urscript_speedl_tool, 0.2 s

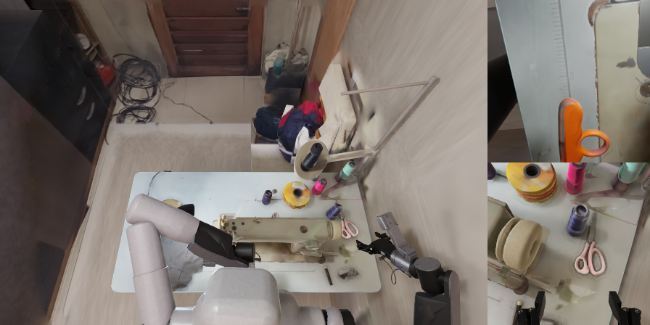R 453 982 225, -18 83 53, 93 -3 36, 70. L 43 1136 141, 19 98 -6, 8 4 100, 23. Camera 1215, 1 88 48, 100 -1 0

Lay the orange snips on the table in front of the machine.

speedl(in_tool([0.000, 0.000, 0.000, 0.00, 0.00, 0.00]), a=5) # right
rq_move(0) # right
speedl(in_tool([0.031, -0.015, 0.099, -0.03, 0.16, 0.17]), a=5) # left
rq_move(255) # left
